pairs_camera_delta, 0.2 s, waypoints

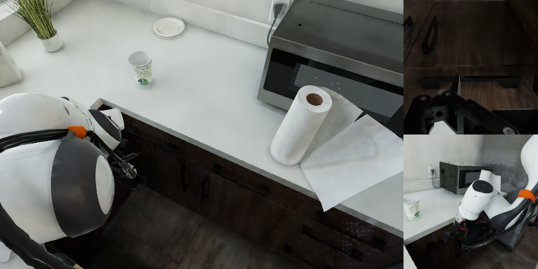R -281 33 979, 17 27 95, -88 -38 27, 88. Camera 799, 0 -58 -81

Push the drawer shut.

done
